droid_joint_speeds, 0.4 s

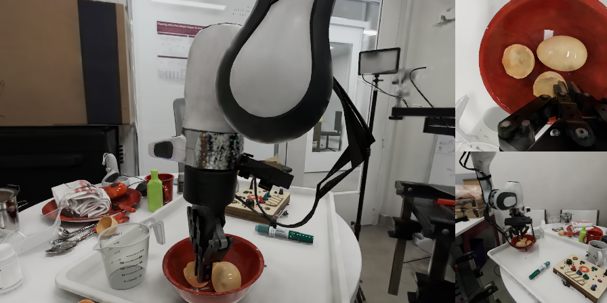R joints 24 42 -2 -125 17 170 -44, 512 186 59, 5 6 -100, -76 65 0, 5. Camera 344 485 306, 39 -90 -18, -92 -40 2

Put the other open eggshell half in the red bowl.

[-0.03, 0.00, 0.02, 0.00, -0.05, 0.02, 0.05, 1.00]
